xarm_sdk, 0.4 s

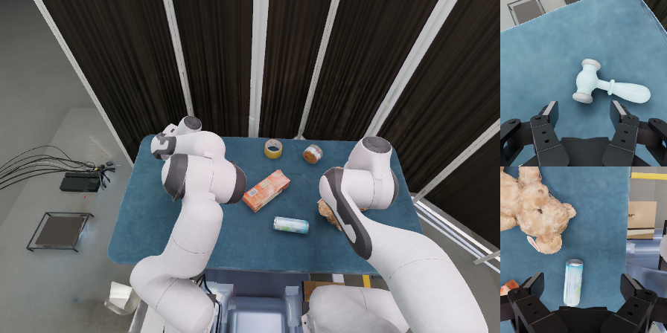R 331 -250 304, 0 -2 -100, -100 -1 0, 85. L 636 442 94, 14 43 -89, 93 -37 -3, 59. Camera -121 48 1141, 57 2 -82, 7 -100 2
right.set_servo_cartesian([330.5, -250.4, 304.2, -179.9, -1.0, -89.6])
right.set_gripper_position(850)
left.set_servo_cartesian([636.4, 442.0, 94.1, -178.3, -26.7, 67.8])
left.set_gripper_position(591)

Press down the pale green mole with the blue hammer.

left.set_servo_cartesian([618.6, 432.0, 93.0, -177.7, -30.5, 55.0])
left.set_gripper_position(593)
